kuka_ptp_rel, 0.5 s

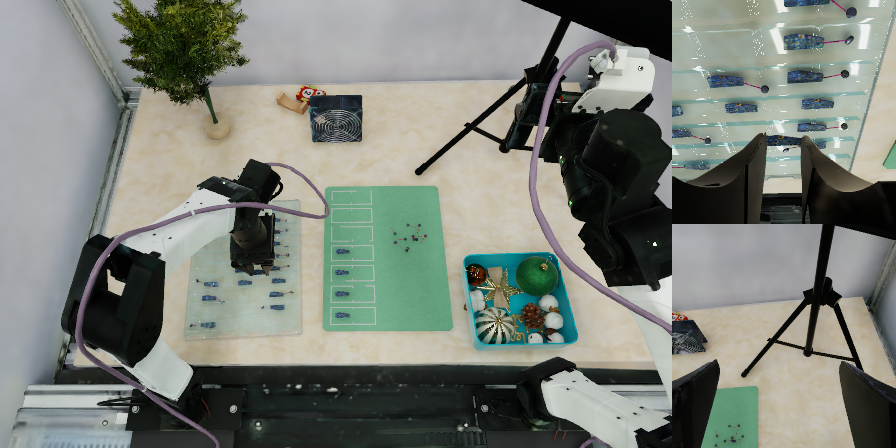R joints 21 56 78 -28 24 4, 315 -265 424, 99 -7 -11, -8 -100 -4, 86. L joints -24 93 61 -48 -3 -25, 254 187 59, 16 -2 -99, 1 -100 2, 27. Camera -155 16 959, 49 2 -87, 0 -100 -2

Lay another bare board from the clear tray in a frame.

L: PTP_REL {A1 -4.80, A2 11.29, A3 14.02, A4 -3.54, A5 -0.65, A6 -4.29}
L: GRIP(20.3)
